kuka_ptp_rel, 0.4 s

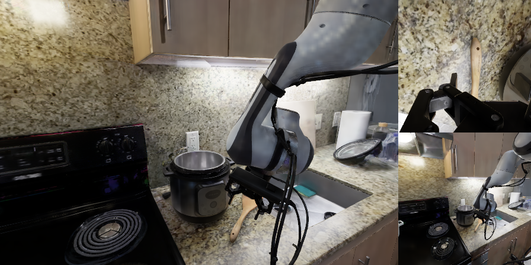R joints -12 21 18 -142 34 177 25, 519 37 97, 22 16 -96, 79 55 27, 85. Camera 98 382 490, 88 -41 -24, -43 -90 -2

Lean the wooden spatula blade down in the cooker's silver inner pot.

PTP_REL {A1 -0.82, A2 4.04, A3 0.98, A4 1.73, A5 0.38, A6 2.41, A7 -1.22}
GRIP(68.8)
